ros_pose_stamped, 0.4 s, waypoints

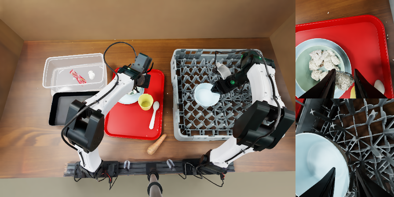R 347 -326 140, 10 33 -94, 49 -84 -24, 33. L 417 35 118, 41 -10 -91, -26 -97 -1, 29. Camera 34 8 862, 35 -1 -94, -3 -100 0
right_pose: {position: {x: 0.3474, y: -0.3256, z: 0.1403}, orientation: {x: -0.954, y: -0.243, z: -0.092, w: 0.150}}
right_gripper: {position: 0.0329}
left_pose: {position: {x: 0.4169, y: 0.0346, z: 0.1180}, orientation: {x: 0.968, y: -0.127, z: 0.216, w: 0.021}}
left_gripper: {position: 0.0291}

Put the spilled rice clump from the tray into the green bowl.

right_pose: {position: {x: 0.3475, y: -0.3256, z: 0.1403}, orientation: {x: -0.954, y: -0.243, z: -0.091, w: 0.151}}
right_gripper: {position: 0.0340}
left_pose: {position: {x: 0.3835, y: 0.1087, z: 0.1128}, orientation: {x: 0.975, y: -0.148, z: 0.164, w: 0.018}}
left_gripper: {position: 0.0271}
